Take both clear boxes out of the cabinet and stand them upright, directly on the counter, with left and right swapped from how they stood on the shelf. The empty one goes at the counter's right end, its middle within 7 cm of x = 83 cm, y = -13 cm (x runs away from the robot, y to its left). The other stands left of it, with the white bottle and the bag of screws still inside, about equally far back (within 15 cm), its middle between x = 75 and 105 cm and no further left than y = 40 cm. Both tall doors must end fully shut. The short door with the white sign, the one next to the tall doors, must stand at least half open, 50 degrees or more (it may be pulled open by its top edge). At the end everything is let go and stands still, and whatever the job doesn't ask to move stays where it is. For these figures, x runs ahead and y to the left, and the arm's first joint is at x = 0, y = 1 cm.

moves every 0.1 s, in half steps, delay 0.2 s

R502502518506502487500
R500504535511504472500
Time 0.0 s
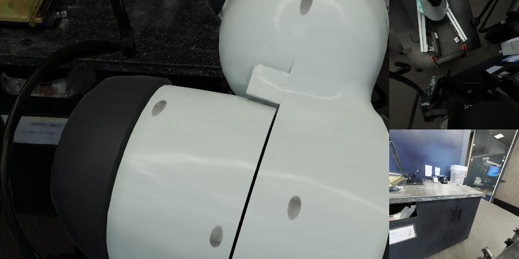C551 R522667389469594488413477543089e508562289

R502506548515506460492
R498506550517508452492
R499504548518510449490
R502502546518512449500
R504500545518514449492
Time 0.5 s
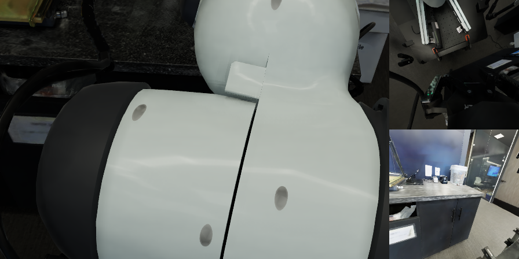C551 R522668398489599497410491543080e506562289

R509502546519516451500
R509510553519516451493
R509520560519516451495
R502538569519514458491
R498554577519512462495
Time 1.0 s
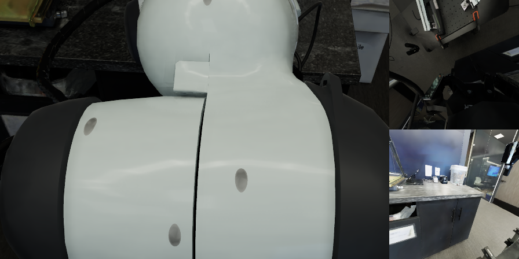C551 R521669409523597509416515551067e502562293

R496558573517508471500
R494564574515504479500
R490566579516502483500
R487568583516500488500
R491550566512500493500
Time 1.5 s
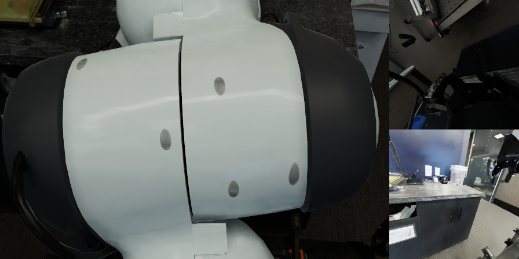C551 R519680420540590519421524556062e501562305

R488556564511496498493
R487558567511494498493
R483566572513492499495
R486554558512494500500
R484560559511492503500
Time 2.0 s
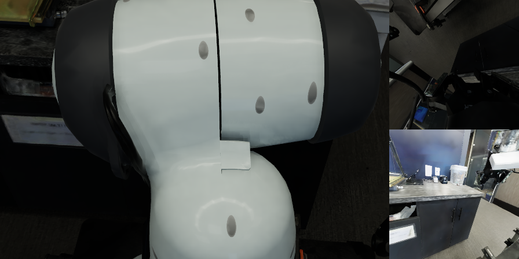C551 R517690428542587525419523555055e505564318

R482564563512490504500
R481572568512486504500
R486558553508490505500
R487564555509490506495
R483568560510488508495
